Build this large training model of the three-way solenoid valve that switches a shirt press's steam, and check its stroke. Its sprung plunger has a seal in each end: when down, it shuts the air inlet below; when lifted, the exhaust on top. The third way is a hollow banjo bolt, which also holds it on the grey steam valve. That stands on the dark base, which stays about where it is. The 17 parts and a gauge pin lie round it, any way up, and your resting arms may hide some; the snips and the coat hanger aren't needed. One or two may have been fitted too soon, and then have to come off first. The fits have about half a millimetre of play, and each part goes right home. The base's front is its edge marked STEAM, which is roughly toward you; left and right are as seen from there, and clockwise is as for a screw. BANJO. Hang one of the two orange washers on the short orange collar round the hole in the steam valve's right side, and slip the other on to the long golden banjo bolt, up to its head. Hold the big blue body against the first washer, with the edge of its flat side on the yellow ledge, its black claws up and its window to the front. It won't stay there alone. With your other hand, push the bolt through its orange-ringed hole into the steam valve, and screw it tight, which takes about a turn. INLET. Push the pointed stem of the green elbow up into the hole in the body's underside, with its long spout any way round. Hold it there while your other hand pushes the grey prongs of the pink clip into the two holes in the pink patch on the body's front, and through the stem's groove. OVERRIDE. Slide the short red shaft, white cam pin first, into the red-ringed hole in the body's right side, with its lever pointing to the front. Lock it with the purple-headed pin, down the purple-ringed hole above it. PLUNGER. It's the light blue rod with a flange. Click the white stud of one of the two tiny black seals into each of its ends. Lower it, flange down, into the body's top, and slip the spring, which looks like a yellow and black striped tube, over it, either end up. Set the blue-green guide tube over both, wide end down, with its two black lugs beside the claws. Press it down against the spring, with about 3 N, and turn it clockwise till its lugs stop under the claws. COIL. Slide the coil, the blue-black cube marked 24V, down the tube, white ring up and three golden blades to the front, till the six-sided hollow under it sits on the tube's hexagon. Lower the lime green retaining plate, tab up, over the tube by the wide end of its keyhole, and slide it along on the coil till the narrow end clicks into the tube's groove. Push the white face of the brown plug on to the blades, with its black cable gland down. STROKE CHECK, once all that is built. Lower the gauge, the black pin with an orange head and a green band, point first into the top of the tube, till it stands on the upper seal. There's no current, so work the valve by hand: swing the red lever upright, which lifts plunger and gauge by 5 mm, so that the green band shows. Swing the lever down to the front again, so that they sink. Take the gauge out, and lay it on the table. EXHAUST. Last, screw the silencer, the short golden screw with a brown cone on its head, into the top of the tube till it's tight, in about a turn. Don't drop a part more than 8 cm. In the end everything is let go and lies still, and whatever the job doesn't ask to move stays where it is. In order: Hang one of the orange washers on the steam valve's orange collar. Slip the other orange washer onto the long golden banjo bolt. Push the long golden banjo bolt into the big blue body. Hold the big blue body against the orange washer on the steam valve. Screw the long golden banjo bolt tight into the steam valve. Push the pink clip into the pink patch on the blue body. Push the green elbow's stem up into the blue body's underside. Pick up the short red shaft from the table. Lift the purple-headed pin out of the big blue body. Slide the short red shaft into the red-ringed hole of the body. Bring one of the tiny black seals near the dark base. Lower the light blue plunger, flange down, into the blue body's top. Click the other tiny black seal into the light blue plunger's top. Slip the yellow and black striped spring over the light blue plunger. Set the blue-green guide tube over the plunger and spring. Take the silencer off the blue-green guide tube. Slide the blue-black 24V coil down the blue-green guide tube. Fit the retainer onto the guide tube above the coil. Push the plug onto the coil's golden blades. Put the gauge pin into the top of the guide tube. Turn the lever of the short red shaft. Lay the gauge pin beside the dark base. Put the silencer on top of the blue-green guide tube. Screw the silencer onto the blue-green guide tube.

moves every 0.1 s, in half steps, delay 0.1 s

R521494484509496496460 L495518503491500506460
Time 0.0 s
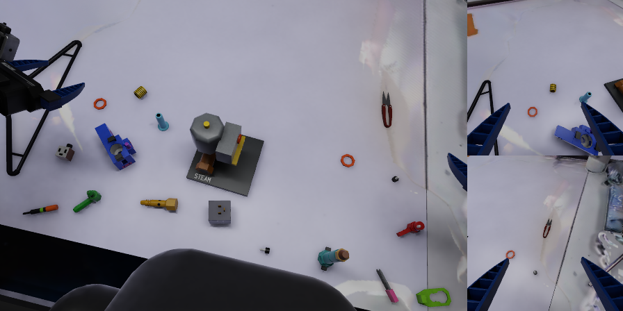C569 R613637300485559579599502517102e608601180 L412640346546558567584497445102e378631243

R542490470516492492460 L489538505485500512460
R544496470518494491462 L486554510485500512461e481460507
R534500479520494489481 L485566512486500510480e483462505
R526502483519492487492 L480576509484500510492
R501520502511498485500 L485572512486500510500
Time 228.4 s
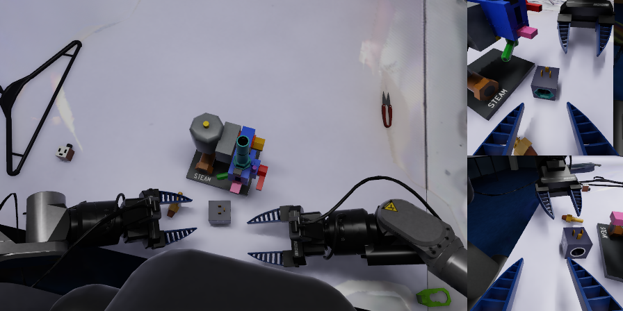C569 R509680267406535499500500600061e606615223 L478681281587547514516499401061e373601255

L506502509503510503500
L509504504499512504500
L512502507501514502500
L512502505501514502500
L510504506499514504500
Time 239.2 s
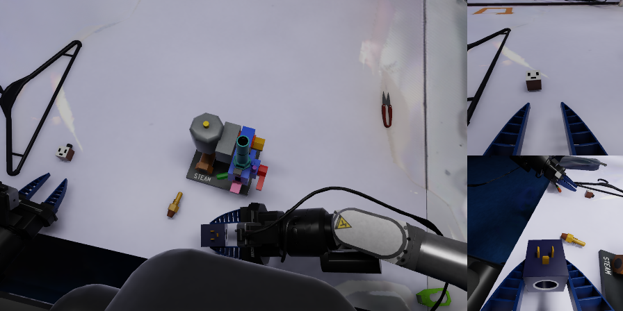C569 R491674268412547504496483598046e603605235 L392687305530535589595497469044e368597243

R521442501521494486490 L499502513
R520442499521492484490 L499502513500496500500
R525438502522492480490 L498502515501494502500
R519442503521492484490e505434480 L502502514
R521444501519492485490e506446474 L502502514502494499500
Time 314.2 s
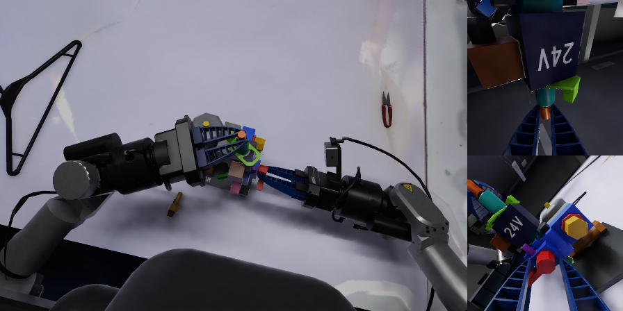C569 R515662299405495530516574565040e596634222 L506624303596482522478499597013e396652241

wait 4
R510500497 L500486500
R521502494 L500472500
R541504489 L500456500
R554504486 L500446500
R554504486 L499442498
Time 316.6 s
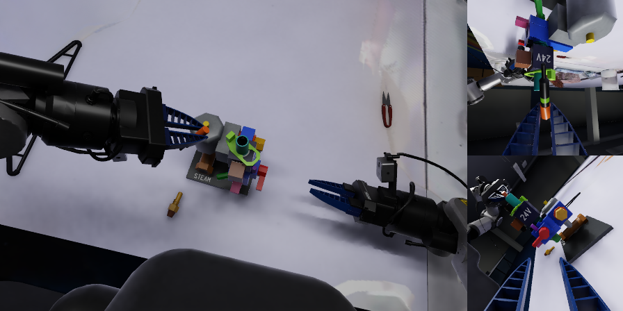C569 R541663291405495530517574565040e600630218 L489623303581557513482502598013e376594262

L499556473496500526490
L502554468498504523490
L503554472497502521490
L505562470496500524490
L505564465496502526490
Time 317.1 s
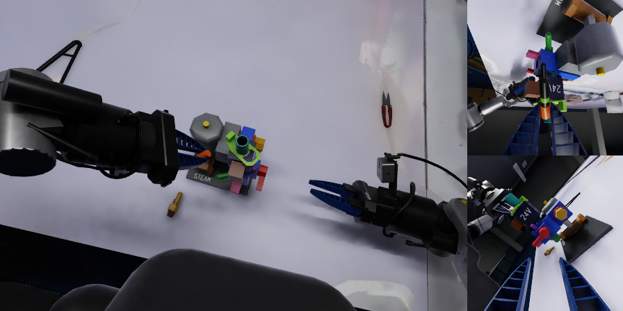C569 R541663291405495530517574565040e600630218 L489639296566574512480502598013e381595268

L505536478498504515490
Re504490507 L505538480497502513490
Re504490507 L503558479497500519490
R500504500 L506568469495502522490
L505544480497502513490
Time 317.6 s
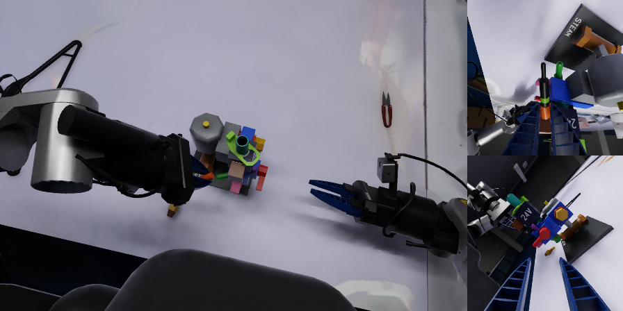C569 R542663291405495530517574565040e600629219 L490652291552585509480502598013e388601276

L504544482499502513490
L502560483499500519490
L506570474495500522490
L504544484497500513490
L503546487497500513490
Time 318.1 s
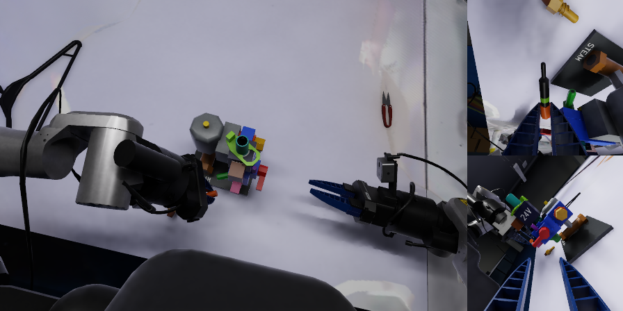C569 R541663291405495530516574565040e600629219 L491665286540591507481501598013e398608283

L501562489498498517490
L504572482497500519490
L501546489497500513490
L500540494496500509490
L498546501499498511490
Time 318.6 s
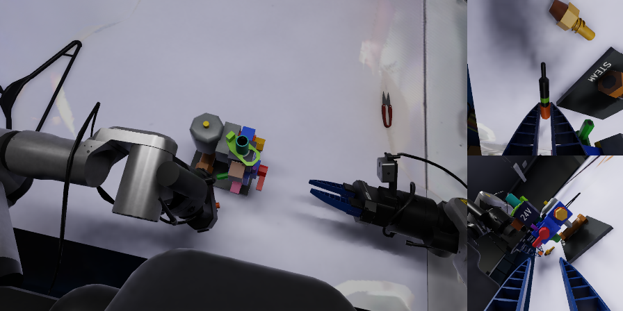C569 R541663291405495530516574565040e600629219 L491679284528596506479500598013e407615287

L497546495499498511490
L498536494498498509490
L499530496498498507490
Re503490505 L499524498
Re503490505 L497520497499500504490
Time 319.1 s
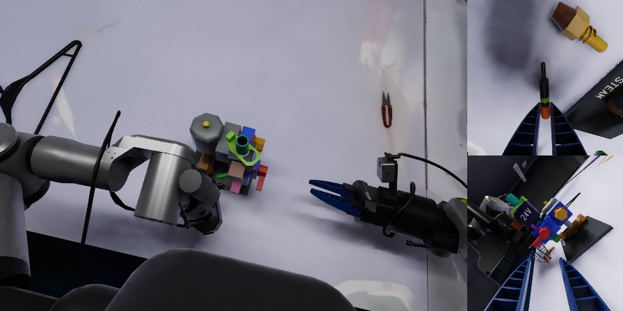C569 R542663292405494530516574565040e601629219 L491688284521598505478499598013e411619287

R499504498 L499514496
L499512498e505514497
L498512501
L499514498
L500510500
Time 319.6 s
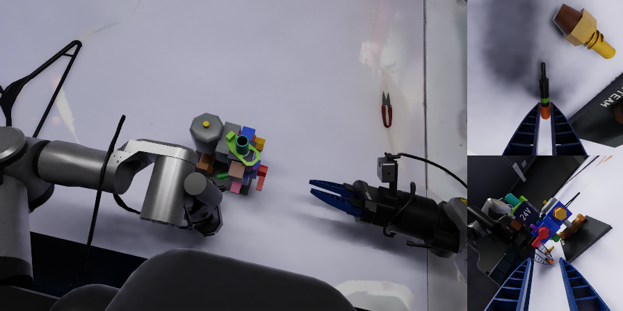C569 R542663291405495530517574565040e601628220 L491691284520598505478499598013e412622287

L499508498
L498508501
L499506498
L499504498
hold
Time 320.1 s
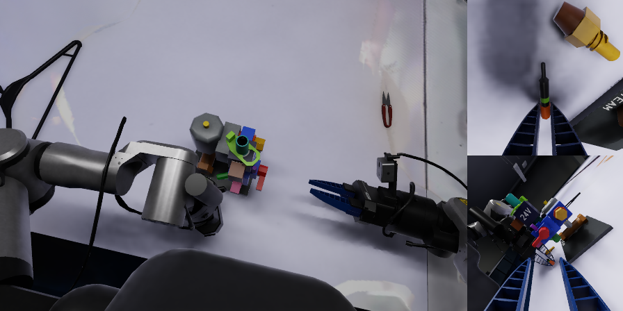C569 R541663291405495530517574565040e601628220 L491692284520598505479499598013e412622286

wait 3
L498502501500500500517
L498502501500500500517
L498500501500500500513
hold
hold
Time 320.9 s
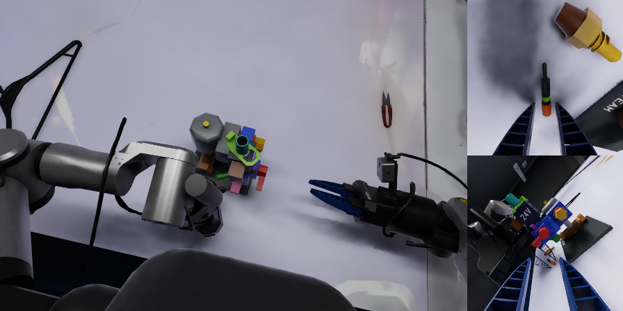C569 R541663291405495530517574565040e601628220 L491692284520598505478499598029e412622286

hold
hold
L498488499
L497478497
L490464503499500502500
L483456506499500504500
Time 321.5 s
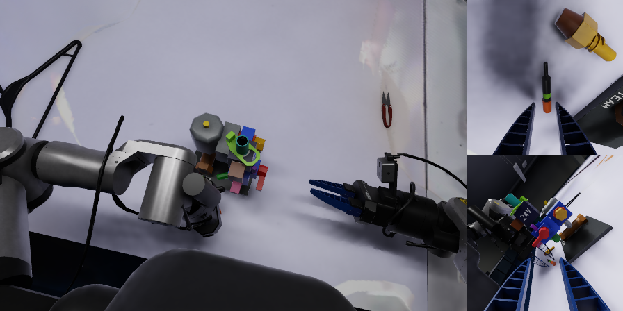C569 R541663291405495530517574565040e601628220 L489688283519598503479501598029e411620287

L463460516497504511500
L444468517494506516500
L453476518495504514500
L451480511497506511511
L446482506499506511511
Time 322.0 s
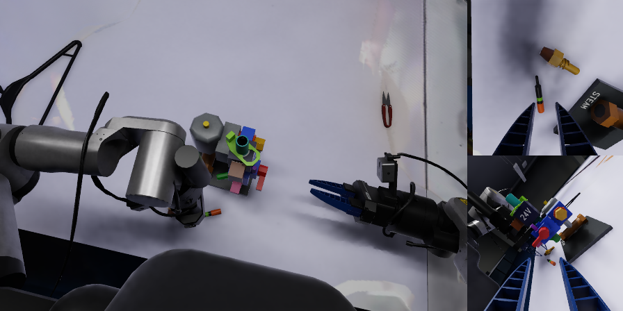C569 R541663291405495530517574565040e601628220 L478681285508600498484503599034e407613287

L450484505499506511506
L472490503500504506500
L480502503503502503500
L477510500503504503500
L474514496501504504500e483488492
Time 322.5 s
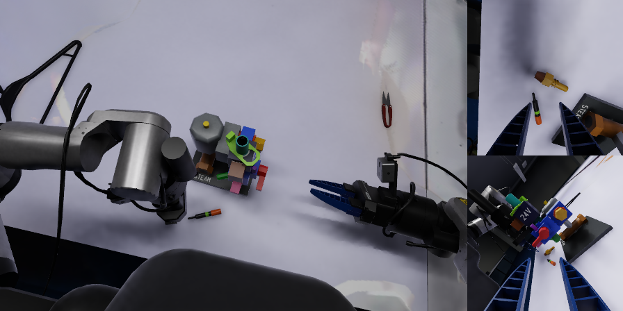C569 R541663291405495530517574565040e601628220 L469680286502600499488502599040e403609286

L481512497501504502500e486486495
L485508500
L487506499502502501500
L487508499
L487508499501502502500
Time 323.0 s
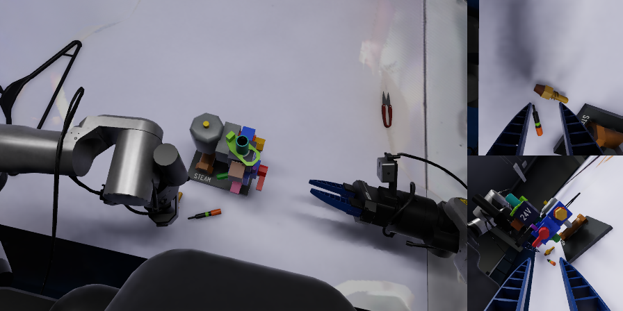C569 R541663291405495530517574565040e601628220 L465682286501600500490500599040e400607285

L493504498501550502500
L498502499501596502500
L500500500500604500500
L500500500500604500500
L499498502500604500500
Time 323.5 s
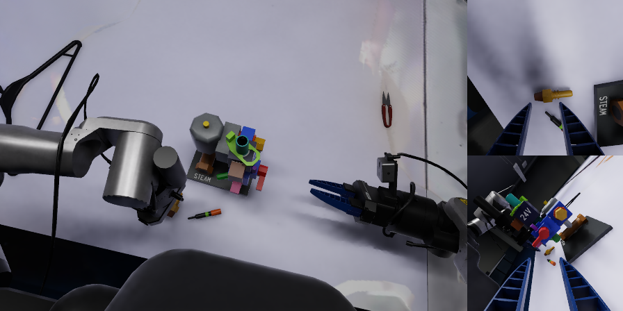C569 R541663291405495530517574565040e601628220 L464683285500600500563500577040e400606285

L501498502500604500500
L501500502500604500500
L500500500500604500500
L499500502500604500500
L499500502502604499500e500504500
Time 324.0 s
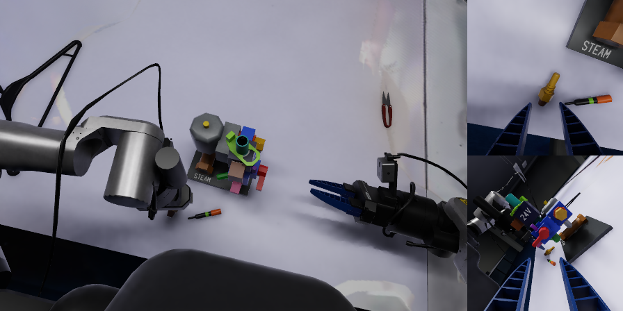C569 R541663291405495530517574565040e601628220 L464683285500600500599500486040e400604285

L500504500502556499500e499510498
L501508498500510500500
L502504499
hold
hold
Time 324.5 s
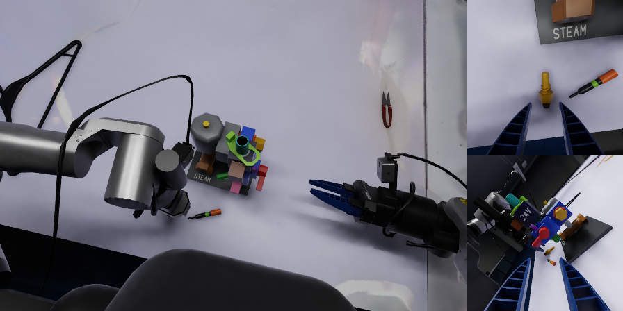C569 R541663291405495530517574565040e601628220 L464684286500600500593500462040e400606285

hold
L500518500
L499534498
L498540494
L499536496
L499524498
L499514498
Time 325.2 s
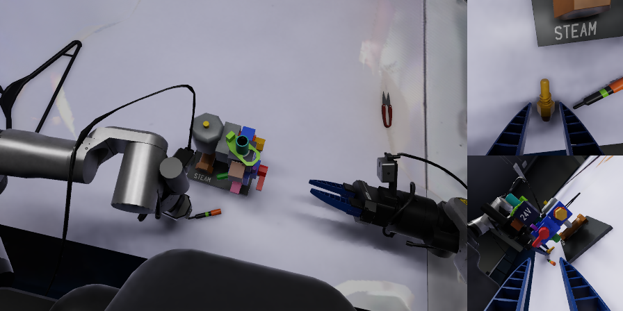C569 R541663291405495530517574565040e601628220 L464692285500600500593500462040e401609285

L500506500500500500460
L500502500498500501460
L500500500500500500475
L500500500500500500476
L500500500500500500476
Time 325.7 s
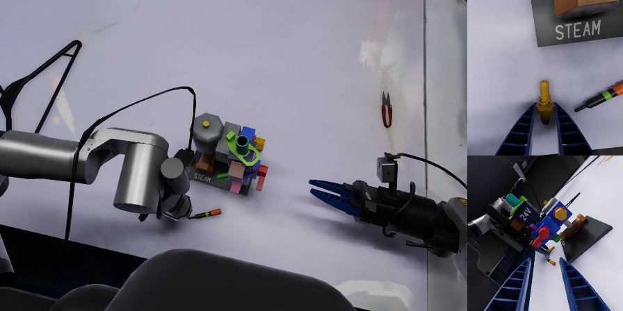C569 R541663291405495530517574565040e601628220 L464692285500600500593500462024e401610285

L506484490496494499490
L511466480493490496490
L525460469487482491490
L532464456481474491490
L536464455479472489490
L539462459480472487490
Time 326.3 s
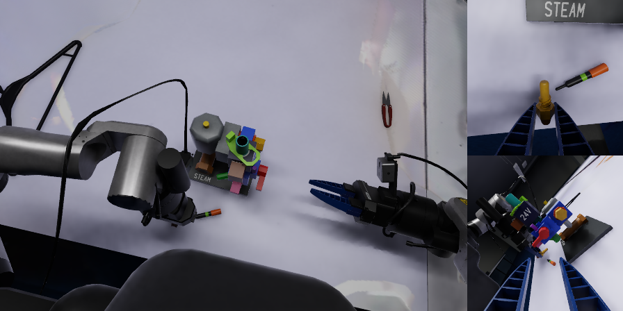C569 R541663291405495530517574565040e601628220 L470684276508599486598489481024e400608285

L540458463479470485490
L538456465479470485490
L538454470481472484490
L540454473481472484490
L540450479481472482490
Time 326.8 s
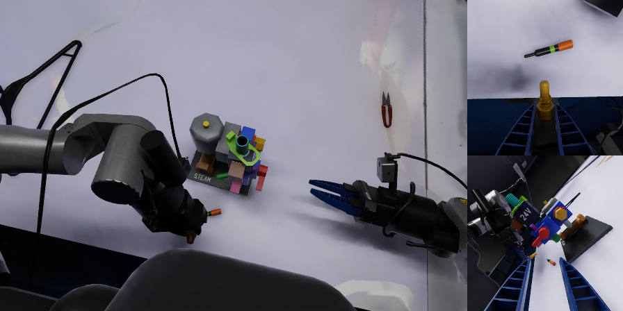C569 R541663291405495530517574565040e601628220 L481672266527592472596475512024e397607283

L539448482481472482490
L538448486483472482490e479504483
L541448489482472480490e479506483
L540446494482472480490
L536444497482474480490
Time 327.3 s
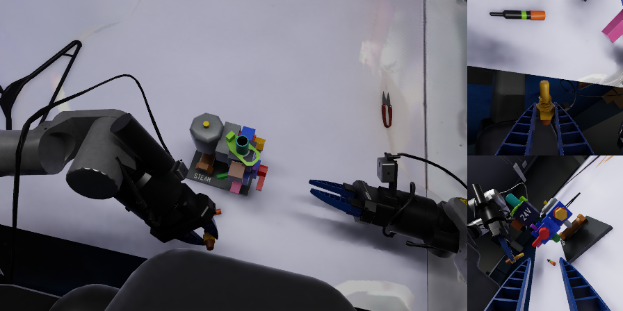C569 R541663291405495530517574565040e601628220 L492659263551580467584464541025e392606279

L535444501482474480490
L535444507480472480490
L534444512480474478490
L531446515482474478490
L528446520482474478490
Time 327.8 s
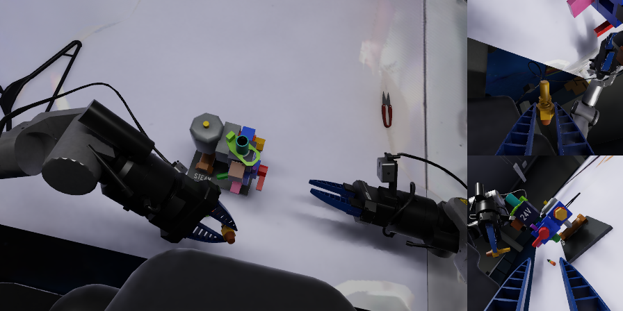C569 R541663291405495530517574565040e601628220 L501643265573561470562459567025e387606274

L526446522480476478490
L524448529478476479490e490520484
L524450535480476478490e492524484
L521450540477478477490
L516452543475478477490
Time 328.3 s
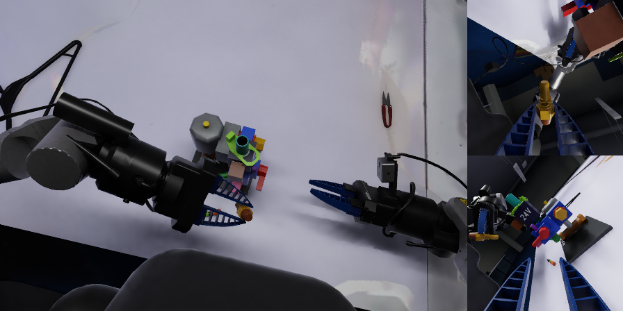C569 R541663291405495530517574565040e601628220 L508630272589539477538464585025e383610270

L511456551475478477490
L507458552475478477490
L503462557475480477490
L497466561474482478490
L493474562474484480490
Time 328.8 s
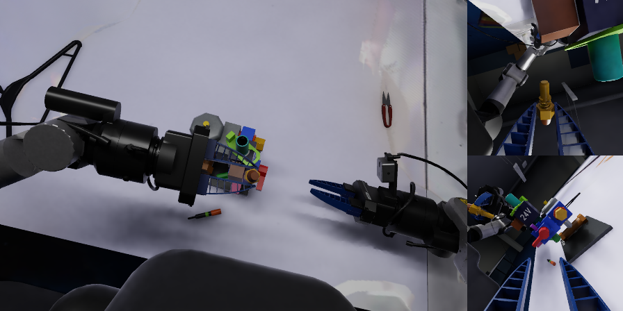C569 R541663291405495530517574565040e601628220 L510619286598516488515480597025e383617266

L491480554479486485490
L491486544484490488490
L494490526492494492490e510530491
L493496520492496494490e510530491
L492498523492496492490
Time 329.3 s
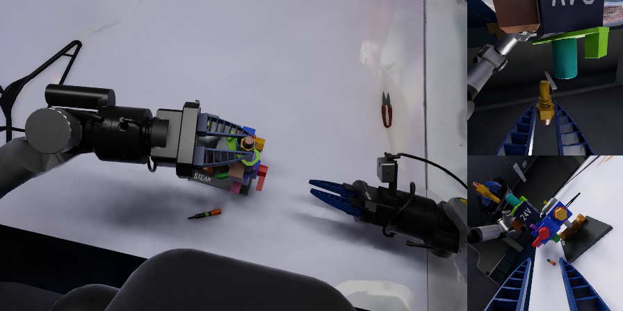C569 R541663291405495530517574565040e601628220 L508616296600504495506492600025e385625264

L493500522492496494490
L494500518493496496490
L495498514495498497490
L495500514495498497490
L495498514495498495490
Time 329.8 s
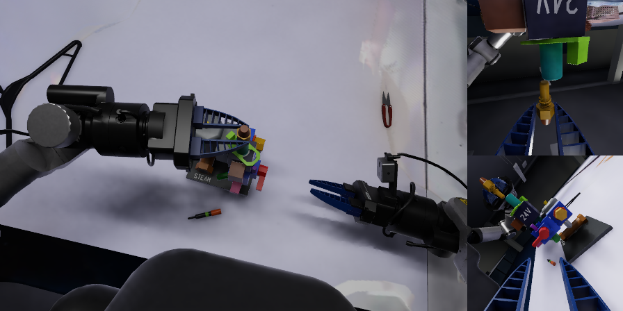C569 R541663291405495530517574565040e601628220 L506616301600500497503498600025e386629263

L497498511495498495490
L497500511
L498500507
hold
hold
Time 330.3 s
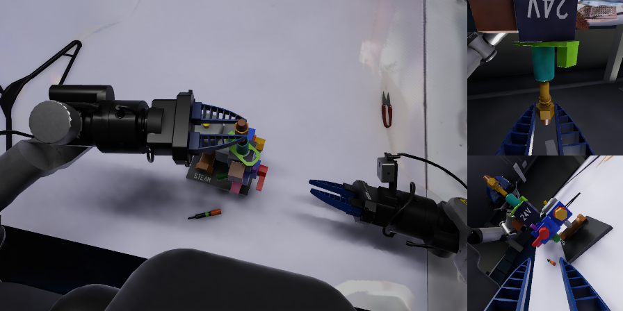C569 R541663291405495530517574565040e601628220 L506616303600498498502500600025e387630262

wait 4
L500504500
L500508500501500502490
L500510500
L500512500
L500512500
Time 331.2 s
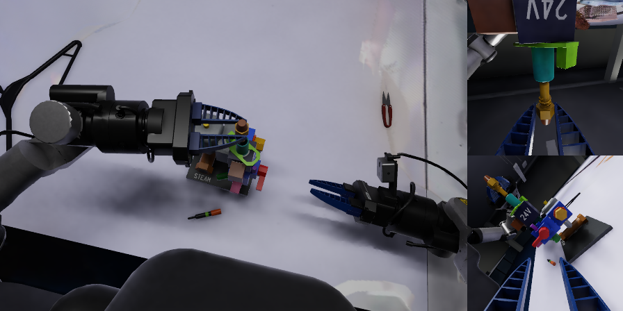C569 R541663291405495530517574565040e601628220 L506617303600499498502500600025e387631262

L500512500
L500512500
L502514499
L502516499
L500516500
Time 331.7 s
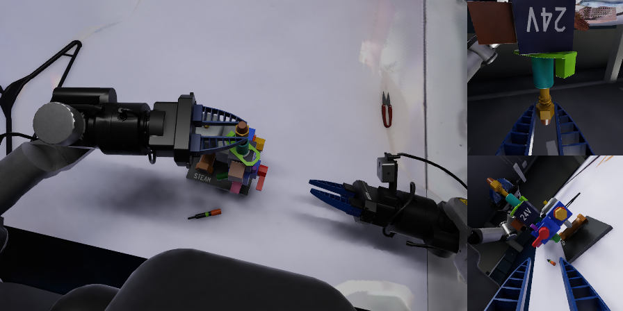C569 R541663291405495530517574565040e601628220 L506619303600499498502500600025e387632262

L500516500
L500516500
L500516500
L500516500
L500516500
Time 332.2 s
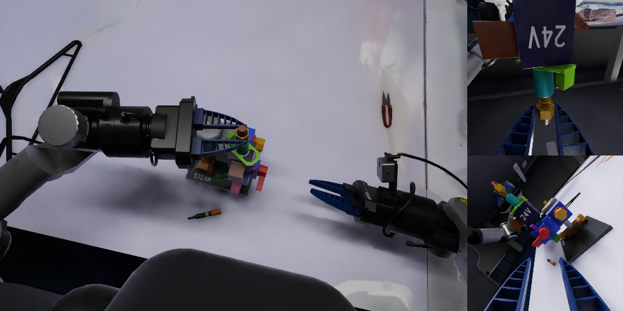C569 R541663291405495530517574565040e601628220 L506622303600499498502500600025e388633261

L500516500
L500514500
L500512500
L500512500
L500512500
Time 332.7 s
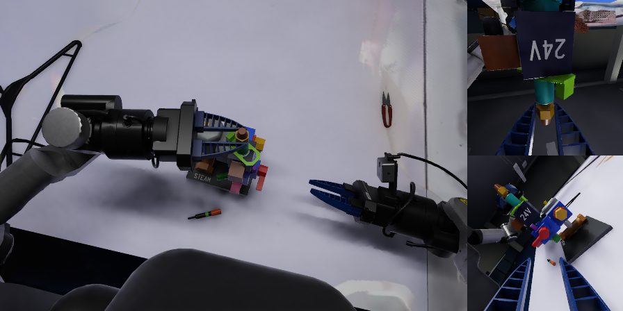C569 R541663291405495530517574565040e601628220 L506624303600498498502499600025e388635260

L498512499
L500500500500500500490
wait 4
L500502500500500500517
L500502500500500500517
L500502500500500500514
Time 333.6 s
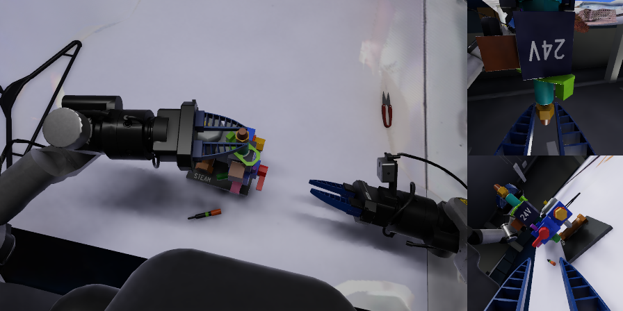C569 R541663291405495530517574565040e601628220 L506624303600498498502499600039e389635260

hold
hold
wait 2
L487500499
L477500500
L466500503499498504500
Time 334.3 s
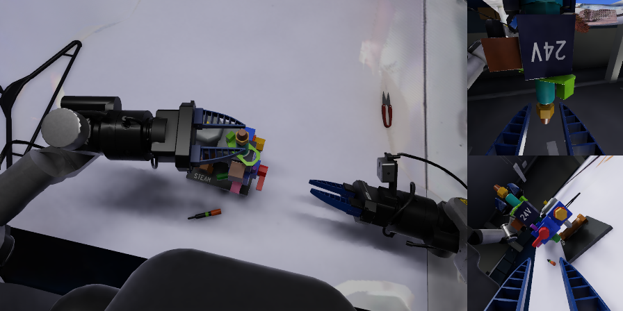C569 R541663291405495530517574565040e601628220 L504624302600498498502499600041e387633259

L458500505496498507500
L469498502491498519500
L485496500485496531500
L495492497488496534500
L497492495488496532500e482408525
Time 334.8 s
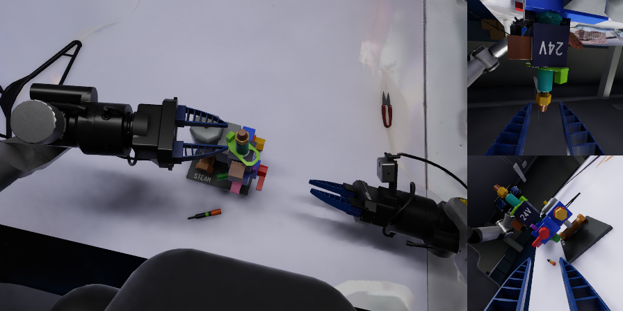C569 R541663291405495530517574565040e601628220 L498624303598518500498510599041e380619260

L499490496488496532500e493410527
L501486496490496534500
L503484497490496534500
L505484497490498534500
L508482498493498535500
